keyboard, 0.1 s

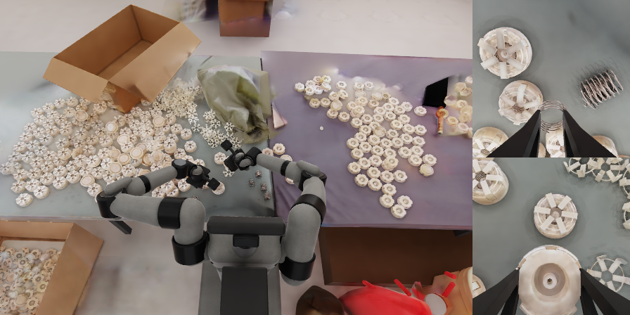R -30 1150 683, -42 81 40, 69 0 72, 51. L -159 1138 546, 10 99 -5, -55 1 -84, 20. Camera 1233, 0 85 52, 100 0 0

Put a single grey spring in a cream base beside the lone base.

R> a14 f3 s2 q1 x8 L> a6 r1 w1 e1 x7
